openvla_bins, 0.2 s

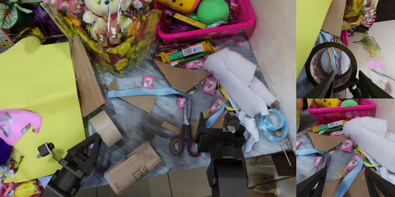R 178 50 595, 4 -72 69, 100 4 -2, 67. L -132 104 569, 53 -80 27, 8 -27 -96, 42. Camera 642, -1 -34 -94

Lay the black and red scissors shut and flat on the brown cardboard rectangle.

104 107 144 97 131 132 142 119 124 129 129 128 129 107
